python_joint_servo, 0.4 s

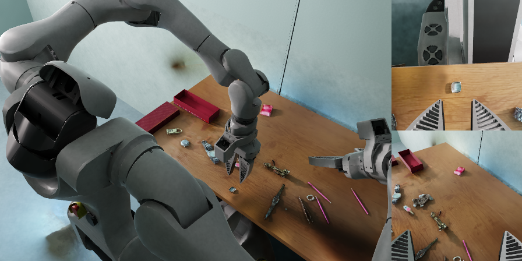R joints -101 -77 29 -109 42 -43 62, 495 -307 232, 41 58 -70, 82 -58 0, 119. L joints -17 6 119 -94 -6 -9 -61, 388 -86 65, 0 0 -100, 4 100 0, 37. Camera -224 -457 983, 52 46 -72, 66 -75 0
right.servo_j([-1.770, -1.349, 0.504, -1.897, 0.728, -0.759, 1.090])
right.gripper.move(0.119)
left.servo_j([-0.304, 0.098, 2.079, -1.634, -0.110, -0.161, -1.071])
left.gripper.move(0.037)

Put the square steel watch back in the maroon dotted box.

right.gripper.move(0.120)
left.servo_j([-0.296, 0.091, 2.089, -1.646, -0.107, -0.133, -1.058])
left.gripper.move(0.034)
